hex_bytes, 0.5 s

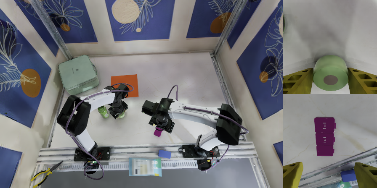R 76 842 282, 2 100 -1, 90 -2 -43, 71. L -171 913 398, 0 100 -1, 72 1 70, 45. Camera 925, -3 86 51, 100 4 0

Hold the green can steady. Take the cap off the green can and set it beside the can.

8647B8A0B7FE7FB8333DB800800800800800800FFF
